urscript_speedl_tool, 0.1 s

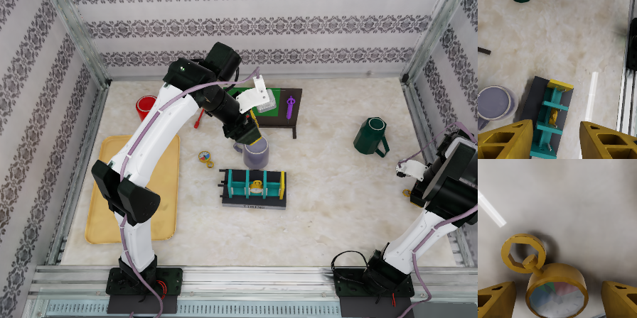R 517 948 441, 1 100 1, 55 -1 84, 61. L 18 661 471, 62 79 -2, 19 -17 -97, 33. Camera 963, -3 86 51, 100 3 0

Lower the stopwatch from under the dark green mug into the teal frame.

speedl(in_tool([0.000, 0.000, 0.000, 0.00, 0.00, 0.00]), a=5) # right
rq_move(179) # right
speedl(in_tool([-0.001, 0.003, 0.000, 0.00, 0.00, 0.00]), a=5) # left
rq_move(161) # left
